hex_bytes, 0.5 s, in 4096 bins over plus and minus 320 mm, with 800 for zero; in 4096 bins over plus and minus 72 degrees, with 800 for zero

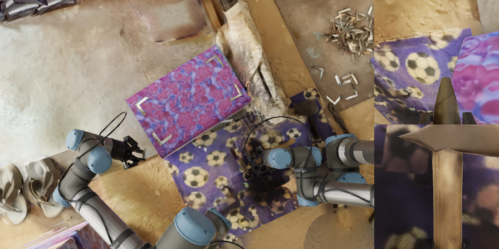R 338 1440 -55, -1 100 -4, -51 3 86, 24. L -198 1263 -38, 62 76 -20, -8 31 95, 30. Camera 1498, -1 100 7, 100 1 0

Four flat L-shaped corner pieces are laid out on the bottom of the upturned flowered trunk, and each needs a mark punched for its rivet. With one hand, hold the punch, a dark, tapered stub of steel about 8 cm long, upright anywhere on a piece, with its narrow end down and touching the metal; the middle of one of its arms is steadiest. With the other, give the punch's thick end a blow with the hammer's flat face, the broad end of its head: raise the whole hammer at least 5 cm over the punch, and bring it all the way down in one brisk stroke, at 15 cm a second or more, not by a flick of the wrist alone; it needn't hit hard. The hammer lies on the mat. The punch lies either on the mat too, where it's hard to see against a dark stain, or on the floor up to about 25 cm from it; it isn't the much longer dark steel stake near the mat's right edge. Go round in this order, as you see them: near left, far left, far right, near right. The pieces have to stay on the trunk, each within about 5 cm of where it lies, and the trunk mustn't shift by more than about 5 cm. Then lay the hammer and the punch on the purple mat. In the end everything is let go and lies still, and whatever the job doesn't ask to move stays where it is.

800800800800800800FFF71D7F776B7BA759895FFD
